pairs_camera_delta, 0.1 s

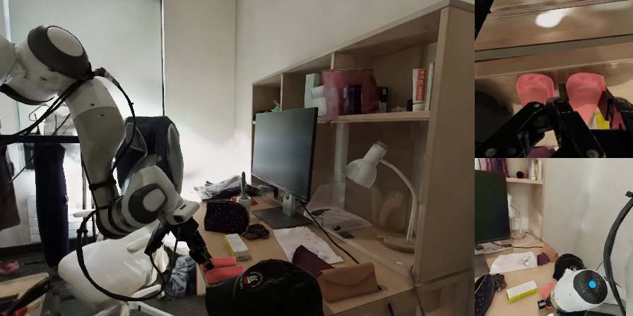R -87 322 731, 51 84 18, -17 -11 98, 35. Camera 432, 1 -99 -12

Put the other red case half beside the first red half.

position x=+11 y=+3 z=+13 rotation rx=+0.9 ry=+0.0 rz=-0.4 grip=-35
